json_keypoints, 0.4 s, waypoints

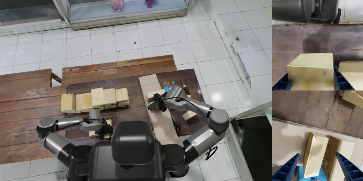R 372 -199 186, 13 23 -96, 87 44 22, 77. L 180 179 75, -21 -11 -97, -12 99 -9, 66. Camera 26 -42 1296, 38 -1 -92, -3 -100 0
{"right": {"points": [356.6, -226.5, 301.2, 329.9, -220.2, 174.7, 414.4, -177.2, 196.4]}, "left": {"points": [205.9, 192.6, 191.8, 175.3, 221.6, 71.6, 185.4, 137.1, 79.0]}}

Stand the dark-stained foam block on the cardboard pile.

{"right": {"points": [301.4, -186.1, 289.4, 291.8, -150.4, 165.2, 348.8, -89.9, 216.7]}, "left": {"points": [244.8, 149.0, 221.7, 211.1, 126.4, 106.5, 204.7, 85.7, 125.2]}}
